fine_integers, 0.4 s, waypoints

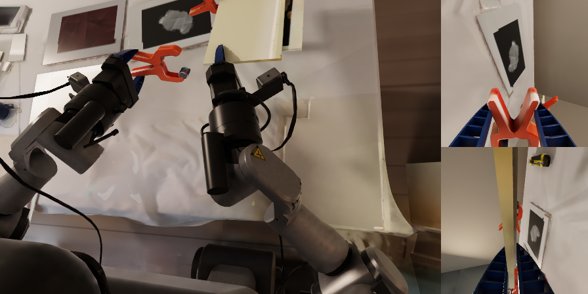R 497 -32 172, 95 22 -21, -21 -5 -98, 10. L 512 185 135, 85 -12 -51, 50 -9 86, 54. Camera 158 -199 699, 24 27 -93, 6 -96 -26
49707,-3174,17152,-14776,11746,-9467,983,51188,18528,13511,17022,14442,8423,5363

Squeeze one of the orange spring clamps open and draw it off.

49704,-3163,17158,-14776,11734,-9470,0,49604,19578,13057,17624,15312,7483,1279
